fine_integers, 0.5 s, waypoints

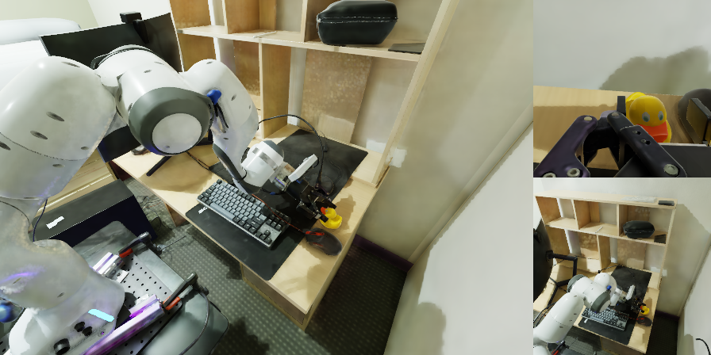R 601 -364 57, 0 -93 -36, -100 0 1, 62. Camera 91 -482 625, 61 46 -64, 58 -81 -2
60098,-36450,5687,14822,-14688,10000,6197

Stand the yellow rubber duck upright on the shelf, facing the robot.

60716,-37495,5355,15071,-14623,10160,6228
